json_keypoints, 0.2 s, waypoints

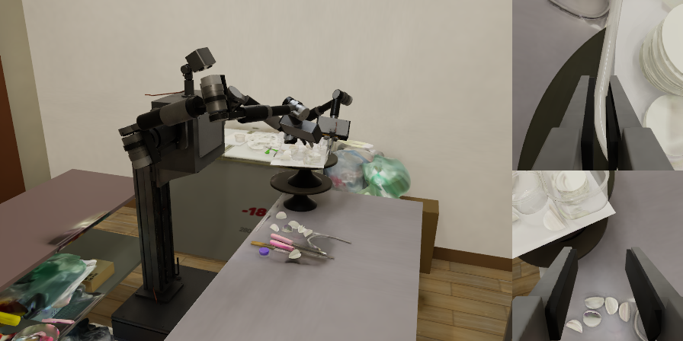R 496 70 406, 9 71 -70, 96 -26 -13, 26. L 536 313 301, 2 -60 -80, -96 -23 14, 4. Camera 910 -1675 941, -32 88 -34, 94 34 0
{"right": {"points": [485.0, -15.9, 489.4, 474.2, 75.5, 409.1, 518.2, 63.8, 402.9]}, "left": {"points": [533.2, 384.6, 397.6, 524.4, 310.4, 302.9, 547.6, 315.9, 299.5]}}

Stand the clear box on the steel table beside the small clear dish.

{"right": {"points": [486.9, -15.9, 490.5, 477.5, 75.3, 410.0, 520.0, 63.7, 404.1]}, "left": {"points": [532.9, 384.3, 397.8, 525.3, 310.5, 302.8, 546.6, 315.8, 299.6]}}
